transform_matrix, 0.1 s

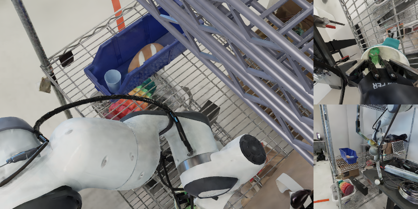R 584 -119 21, -32 12 -94, 89 -31 -34, 30. Camera 357 -274 1140, 28 35 -89, 79 -61 0
matrix: 0.332 0.886 -0.323 0.584 0.943 -0.311 0.116 -0.119 0.002 -0.344 -0.939 0.021; gripper: 0.030

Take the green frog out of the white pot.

matrix: 0.340 0.884 -0.322 0.588 0.941 -0.318 0.119 -0.120 0.003 -0.343 -0.939 0.020; gripper: 0.000
